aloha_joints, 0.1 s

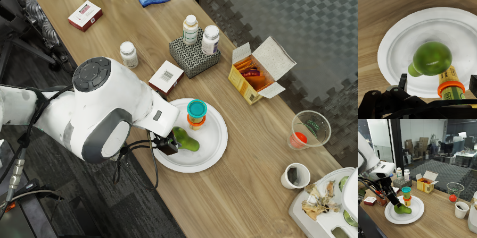R joints 27 19 -24 -132 -20 168 44, 608 26 86, 34 -16 -93, 37 93 -2, 80. Camera 468 -210 833, 20 32 -93, 84 -54 0
[0.464, 0.330, -0.411, -2.301, -0.346, 2.925, 0.772, 0.98]

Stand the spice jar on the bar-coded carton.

[0.395, 0.151, -0.307, -2.326, -0.208, 2.746, 0.486, 0.85]
